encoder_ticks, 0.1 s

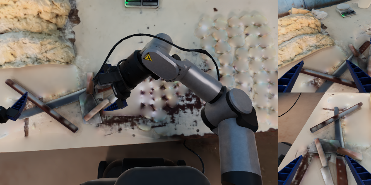R joints -70 -25 44 -76 81 -78 35, 338 133 117, -30 69 -66, 94 35 -7, 102. L joints 18 51 57 -124 -88 -76 -66, 344 414 218, 77 -30 -56, -37 -93 -2, 102. Camera 188 4 892, 20 -1 -98, -3 -100 0
1250,1764,2543,1185,2968,1165,2442,102,2258,2624,2697,637,1044,1180,1300,102

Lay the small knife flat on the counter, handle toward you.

1133,1809,2646,1241,2983,1138,2413,102,2258,2624,2697,637,1044,1180,1300,102
